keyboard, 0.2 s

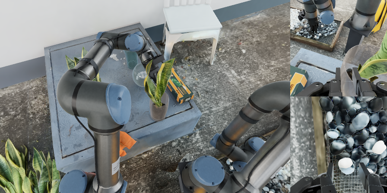R 546 1155 264, 0 100 0, 36 0 -93, 42. L 76 740 549, 46 62 -64, -76 -10 -64, 20. Camera 1251, -2 83 56, 100 3 0

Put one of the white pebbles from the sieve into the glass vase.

R> f14 L> a27 r28 w19 q2
